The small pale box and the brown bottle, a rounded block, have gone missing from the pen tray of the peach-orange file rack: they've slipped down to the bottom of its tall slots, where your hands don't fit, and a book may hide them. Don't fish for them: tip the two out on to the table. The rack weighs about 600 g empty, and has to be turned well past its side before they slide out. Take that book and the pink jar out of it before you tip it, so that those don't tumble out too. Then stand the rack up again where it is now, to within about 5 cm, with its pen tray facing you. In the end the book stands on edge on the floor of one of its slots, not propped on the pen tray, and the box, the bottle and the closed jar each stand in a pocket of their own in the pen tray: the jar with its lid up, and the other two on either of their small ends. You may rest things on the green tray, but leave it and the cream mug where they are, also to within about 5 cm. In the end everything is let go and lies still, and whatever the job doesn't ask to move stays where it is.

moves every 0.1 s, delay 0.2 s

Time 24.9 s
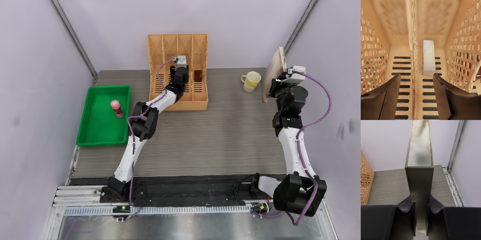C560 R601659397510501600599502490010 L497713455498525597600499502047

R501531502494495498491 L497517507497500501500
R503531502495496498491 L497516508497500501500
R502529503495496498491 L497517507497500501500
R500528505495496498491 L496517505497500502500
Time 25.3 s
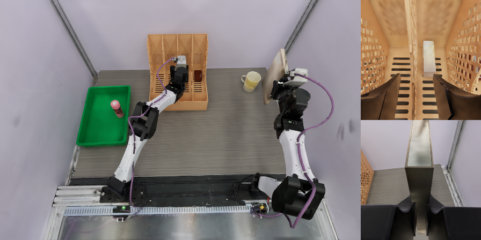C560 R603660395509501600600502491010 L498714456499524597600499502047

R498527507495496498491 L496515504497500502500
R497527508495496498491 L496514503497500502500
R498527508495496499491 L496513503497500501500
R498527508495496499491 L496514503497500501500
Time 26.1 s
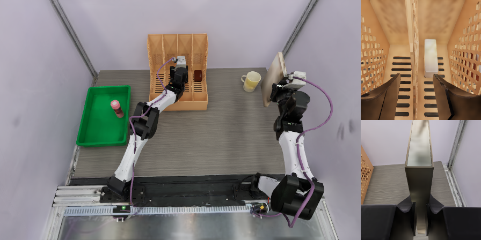C560 R603666396506505600600501494010 L496718457498527596600500502047

L502496500
R500498500 L502496500
L501497500
L501497500
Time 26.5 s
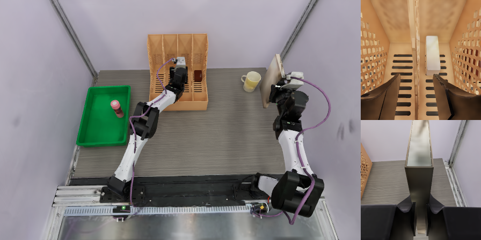C560 R603667396506505600600500494010 L496719457498528596600500502047

L501497500
L501497500
L501497500
L501498500
L501498500
L501497500
L501498500
L501498500
L501498500
L501498500
L501498500
L500498500
L502498501500500500483
L503498501501500500483
L503498500500500500460
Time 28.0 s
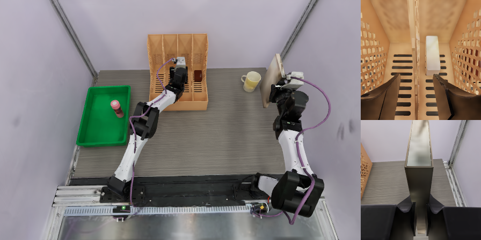C560 R603667396506505600600500494010 L496718457498528596600500502043

L501504499499500501469
L500506499499500501479
L501506499
L501506499
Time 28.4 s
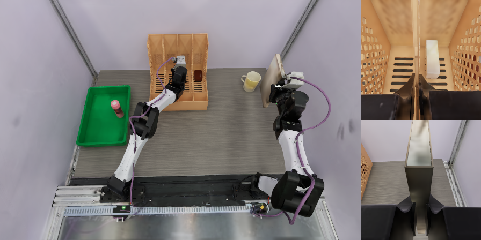C560 R603667396506505600600500494010 L496716458498526596600500502002

L501506499
L501504498
L501501497
L501495495
L501489493
L501478487
L501468481
L501456472
L501445467
L500436459501502503499
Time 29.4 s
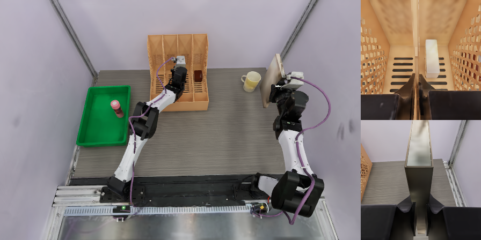C560 R603667396506505600600500494010 L496716455498529596600499502002

L500436469503502503499
L499429466506502504499
L499432479509501502499
L496431472510502503499
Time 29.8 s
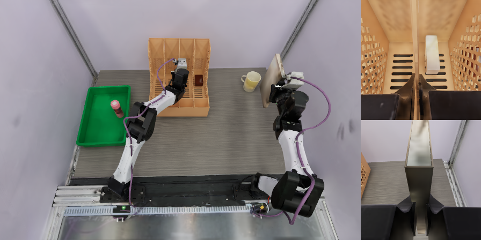C560 R603667396506505600600500494010 L497714445499537593600504499002

L495428467511503504499
L494430474511502503499
L496429478512502503499
L497429476513502504499
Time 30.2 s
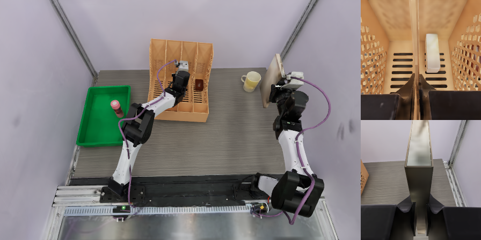C560 R603667396506505600600500494010 L497711435501540592599510495002

L494430467514503505499
L494431472514502504499
L495431474514502504499
L495432475514503505499
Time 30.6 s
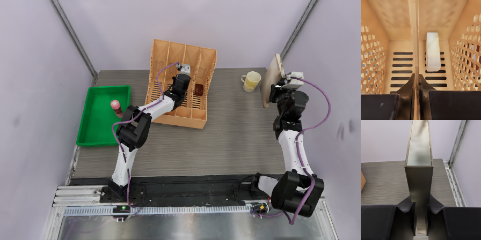C560 R603667396506505600600500494010 L497708426502542591598518489002

L491431467514503507499
L490432474514502506499
L492435483514500504499
L491435486514500507499
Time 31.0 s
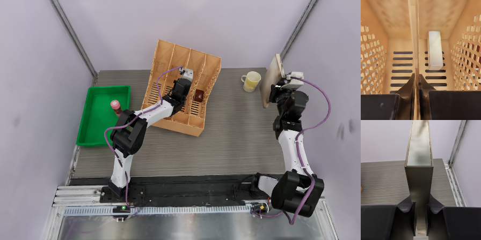C560 R603667396506505600600500494010 L497705416505543590595527482002

L487434484514501510499
L483431482513502517499
L481430484512502522499
L480431491511502524499
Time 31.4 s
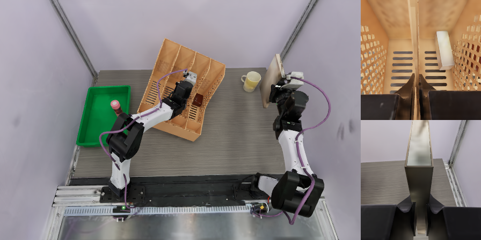C560 R603667396506505600600500494010 L497701411506543590590537477002

L478433495511501526499
L475433497509501528499
L473434497508500531499
L471434496507500532499
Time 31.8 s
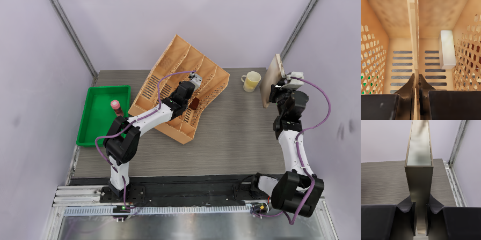C560 R603667396506505600600500494010 L497696409504544590578555470002

L470436495507500533499
L471437495506500533499
L472438495506500533499
L472437495505500533499
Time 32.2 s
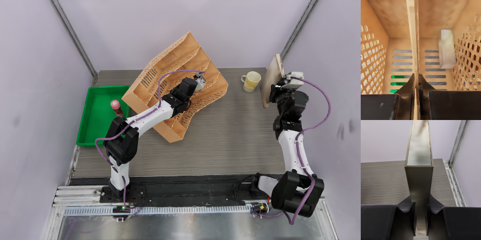C560 R603667396506505600600500494010 L494690408498547588558573462002

L473437496506500532499
L474438497506500531499
L475440498506500531499
L474445498505500532499
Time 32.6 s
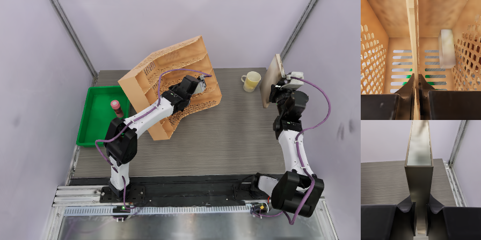C560 R603667396506505600600500494010 L490685406492551586533583454002

L474450497504499533499
L473456497502499534499
L473459497502499535499
L473460496501500535499
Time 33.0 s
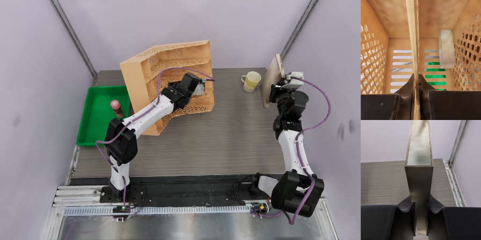C560 R603667396506505600600500494010 L487681405486553584509585448002

L472459496502500536499
L472457496502499536499
L472455496503499536499
L472453496504498534499
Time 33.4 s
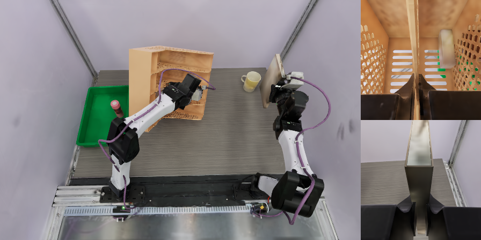C560 R603667396506505600600500494010 L484682404479557580483578440002

L472453495504498533499
L473451496505497531499
L474451496505497529499
L475451496506496527499
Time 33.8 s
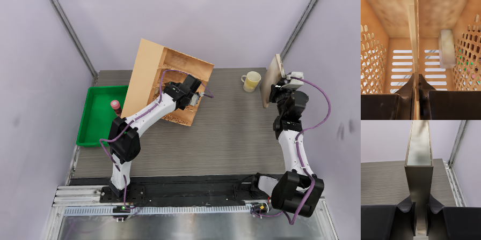C560 R603667396506505600600500494010 L482682403473558577463567436002

L474451496507495526499
L474452496507495525499
L474453496507495525499
L474454496507495525499
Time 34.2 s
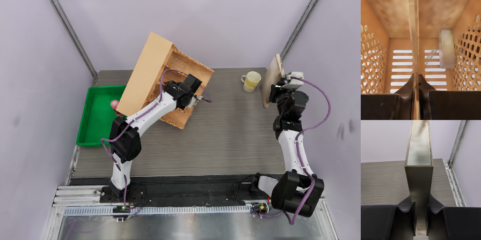C560 R603667396506505600600500494010 L480680403469558575452558435002

L474455496507495525499
L473456496507494525499
L473456496507494525499
L473456496507494524499
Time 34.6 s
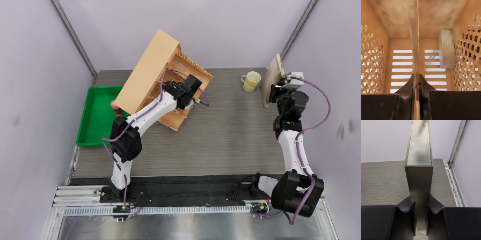C560 R603667396506505600600500494010 L479680403465559573443549434002

L474455496508494523499
L475454496510494520499
L476454497511493519499
L477453498512493517499
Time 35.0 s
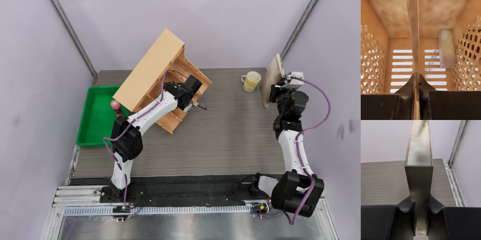C560 R603667396506505600600500494010 L478681402462560571437540433002

L477454498513492516499
L478454498513492515499
L478454498514492513499
L479455498514492512499
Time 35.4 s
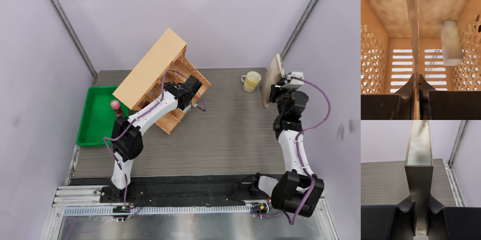C560 R603667396506505600600500494010 L478681402460559570435537433002

L480462497513493511499
L483468496511493509499
L485474496509494507499
L487477496508495504499
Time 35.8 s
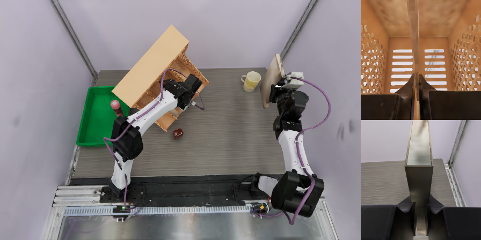C560 R603667396506505600600500494010 L476675403455552572434535434002

L490481496507496503499
L492485496506497502499
L495492498504497501499
hold
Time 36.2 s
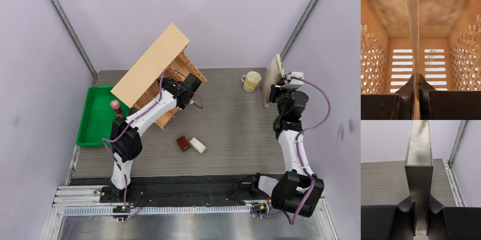C560 R603667396506505600600500494010 L473670402451546574435537434002

L502508502
L503511502
L503511502
L504509503499500497499
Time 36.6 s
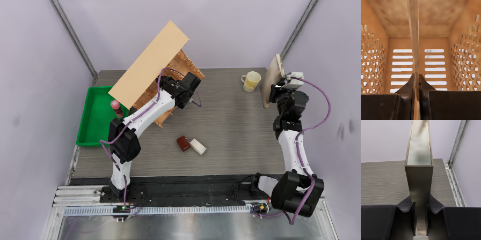C560 R603667396506505600600500494010 L472667401449543575435538434002

L505506503500500496499
L507500504502500491499
L510495504505500486499
L513489505508500480499
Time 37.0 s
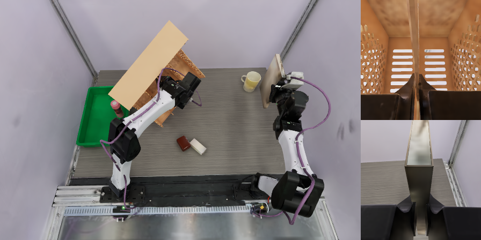C560 R603667396506505600600500494010 L472667401449543575437541434002

L516488506510500476499
L518490507510500472499
L519490508510500470499
L521493508510500469499
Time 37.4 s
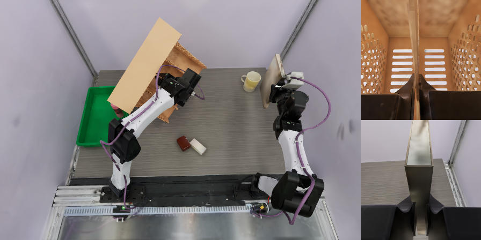C560 R603667396506505600600500494010 L473661402453542578447558437002

L522497508509501469499
L524504509507501469499
L526510510506502469499
L528511511506503468499
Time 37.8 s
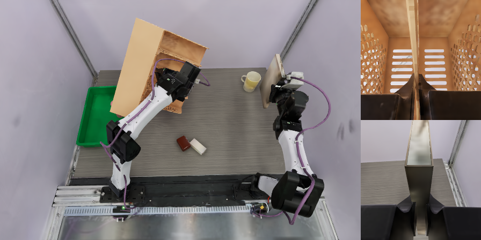C560 R603667396506505600600500494010 L474655402460541582468578445002

L528513511506503468499
L529514511505503468499
L529513511506503467499
L529514511505503467499
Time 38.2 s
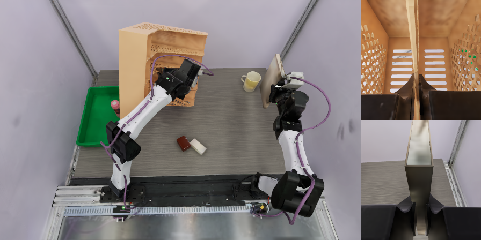C560 R603667396506505600600500494010 L477655403467543584492588453002

L529515511506503466499
L529518511505503466499
L530522510505503466499
L528523509504503465499
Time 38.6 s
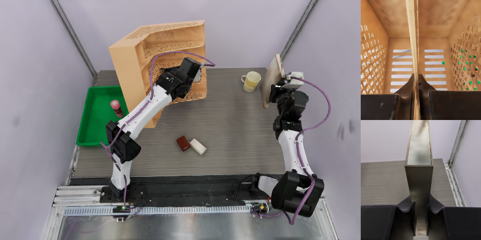C560 R603667396506505600600500494010 L481658405474543587518590461002

L527520509505503464499
L526514508505503463499
L524508508506502462499
L523504508507502461499
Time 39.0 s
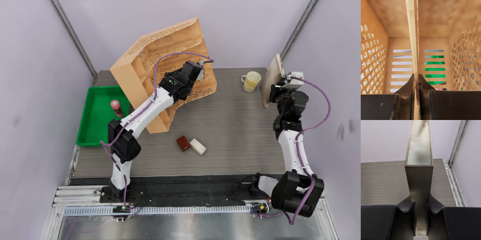C560 R603667396506505600600500494010 L486667406480546587541584465002

L523502508507502460499
L524504509506501460499
L526504511506501460499
L527508518506501460499
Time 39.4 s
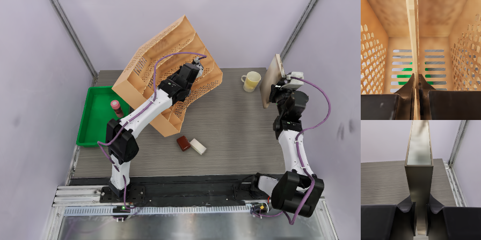C560 R603667396506505600600500494010 L488672407485546588565572473002

L527513524506500461499
L526517532506499462499
L527520539506499463499
L529522537505501469499
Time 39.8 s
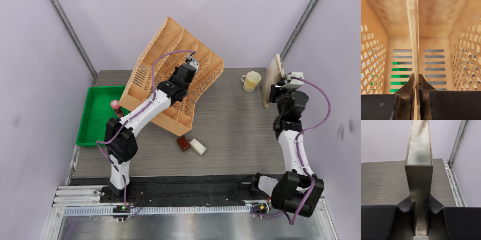C560 R603667396506505600600500494010 L488676411489545589584552484002

L532532540503502471499
L533534540503503471499
L533525537504504473499
L532519541506503471499
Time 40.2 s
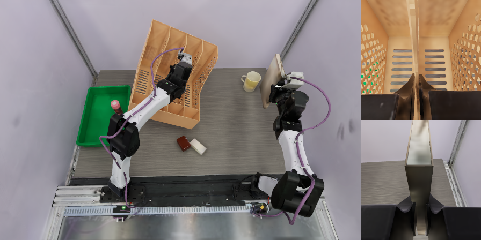C560 R603667396506505600600500494010 L489685419487544589593536496002

L531513544507502470499
L532503541509503472499
L532503545509504473499
L531505546508506475499
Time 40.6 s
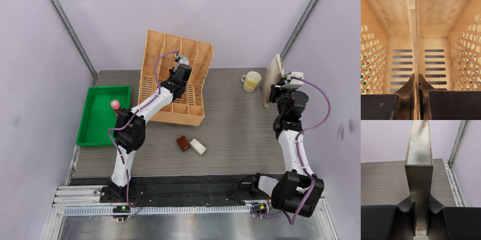C560 R603667396506505600600500494010 L489696428486546588597523504002

L530500539508508478499
L529502541507509481499
L527504542506510484499
L528504548507511486499
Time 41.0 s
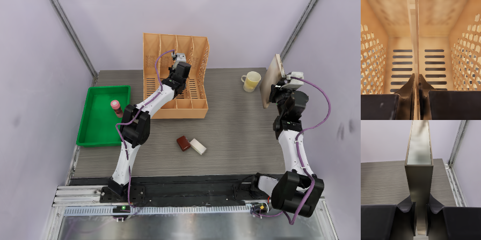C560 R603667396506505600600500494010 L490702437485546588599513509002

L527508549506511487499
L524513542504512488499
L524515536503512489499
R496499502 L524516526503513490499
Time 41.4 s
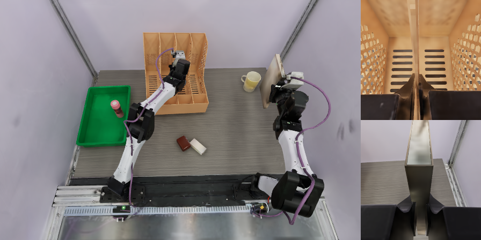C560 R603667396506505600600500494010 L491707449486543589599509512002

R491499505 L524514520503513490499
R479499511500499501491 L525511515504513490499
R467499517500498501491 L525515513504513491499
R460499521 L525517513504513492499
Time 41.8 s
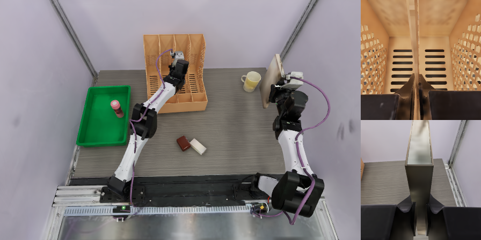C560 R601667397506505600600500495010 L491713453486544589599507512002

R460497523500499500491 L524519511503512492499
R463490523 L522521510502512493499
R479482518504503500491 L521520509502512494499
R478480516506503500491 L521520508501512494499
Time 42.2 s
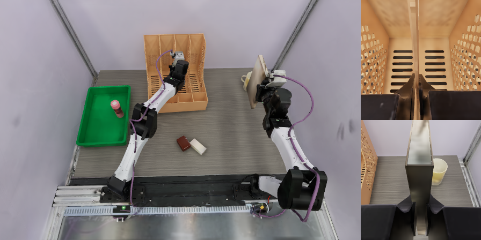C560 R585672401499511599600499502010 L492713454488542590599505511002

R475481514506503501491 L521521507501512494499
R465483516505503501491 L520521506500512495499
R467484515505501501491 L520521506500512495499
R467483513505501502491 L519520505499512495499
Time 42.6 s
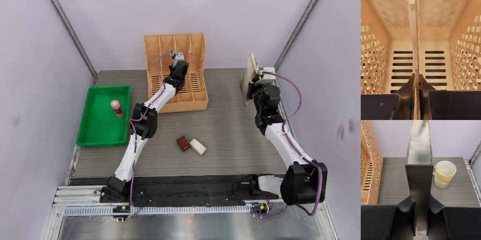C560 R576672404498511599600498502010 L492714455488540591599504511002

R470483511506503502491 L519520505499512496499
R469482510506503502491 L520520505499512496499
R470482509506502502491 L519520505499512496499
R475483508505502502491 L519519504499512496499
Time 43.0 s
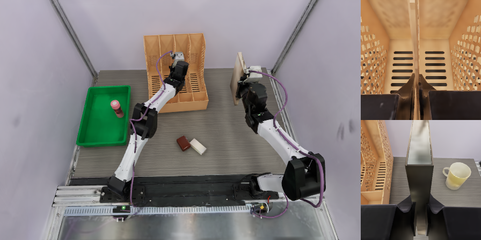C560 R564672406496510599600497504010 L492714455489540591599503511002

R482483508505504502491 L517517502498511497499
R484484507505504502491 L516515500497510498499
R484485507505503502491 L514513498496508500499
R487486506504502503491 L512513496496507500499
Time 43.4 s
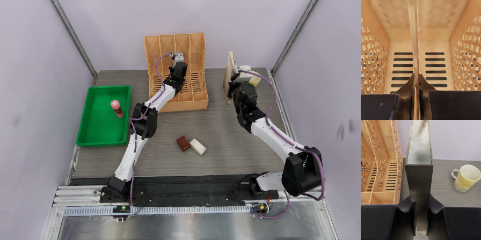C560 R556671406495510599600497505010 L494716457494537593600499507002

R490485507504502503491 L510512495495506501499
R491485506504502503491 L507512495495505501540
R490486506504502502491 L506512495495504501540
R488487505504501502491 L504511496495502500537
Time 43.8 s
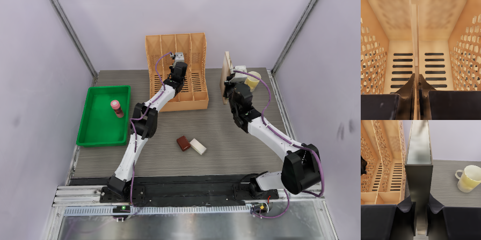C560 R553671406496509599600497505010 L495716458496537593600500504007

R489488506504501502491 L500505497497499499506
R492487506504501502491 L498496498
R495486506504502502491 L498490500502497498500
R497486506504502502491 L498488501502497497500
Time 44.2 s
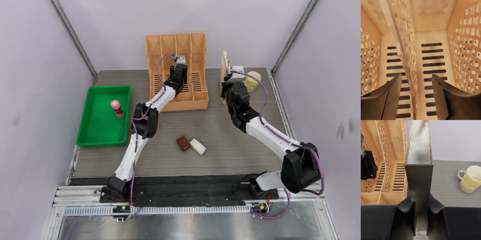C560 R550671406495509599600497505010 L496722456500543590600502499044

R497486506504502502491 L499488501502498497500
R497486506504501502491 L499488501502498498500
R496487506503501502491 L499488501502498499500
R497488505503501502491 L498489501503498499500
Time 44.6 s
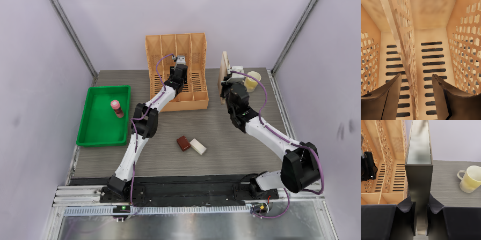C560 R550671406496509600600497504010 L496722456500543590600501500044

R498492503 L499489501
R499497501 L500491501
L501491501
R500503500 L501491501
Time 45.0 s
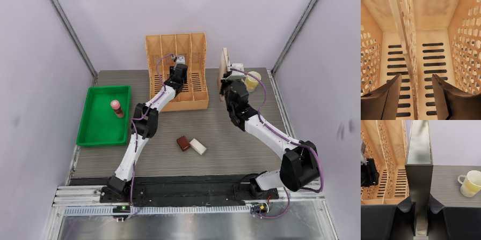C560 R550667407497505600600499503010 L495722457498543590600501502044

R500502500 L501492500
L501493500
L501497500
L501503500
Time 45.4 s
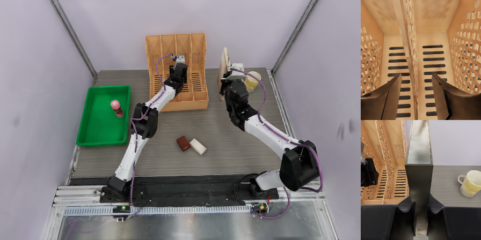C560 R550668407497505600600499503010 L495719457498541591600500502044

L500508499
L500509499
L499508499
L499508499
L499508499
L499507499
L500506500
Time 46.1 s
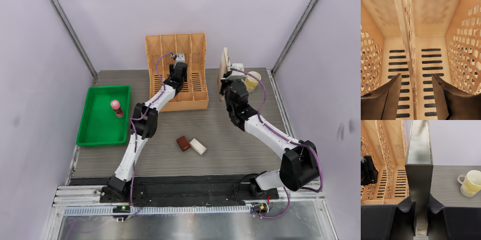C560 R550668407497505600600499503010 L496718457499540592600499502044

L500505500
L500505500
L500504500
L500501497
L499498493
L499490483
L499476475
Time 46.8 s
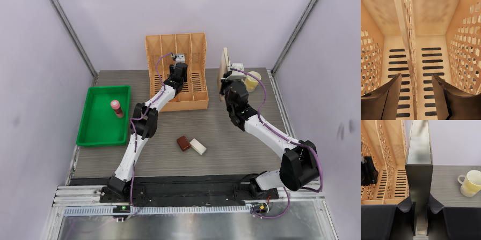C560 R550668407497505600600499503010 L496719456498541591600500502044

L502453469502501498514
L504443465502501496514
L505445469502500495511
L504456466498500494518
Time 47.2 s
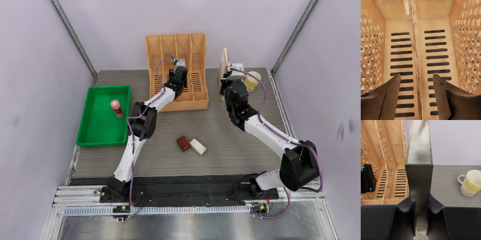C560 R550668407497506600600499503010 L495718447499546589600503500057

L504470461493500494518
L502484459489500495513
L504491454485501494500
L506493451483501493500
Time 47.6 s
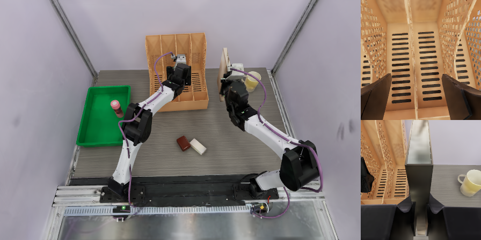C560 R550668407497506600600499503010 L497706437502547588600498499074

L506496451482502493500
L505499448479501492500
L504502446477501492500
L502505450478500493500
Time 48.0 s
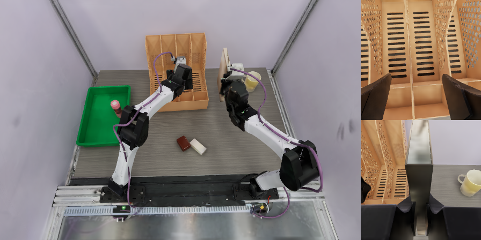C560 R550668407497506600600499503010 L500703426506558581600492498074

L502509448477499493500
L502511447475498493500
L501509455479498494500
L499512453477497494500
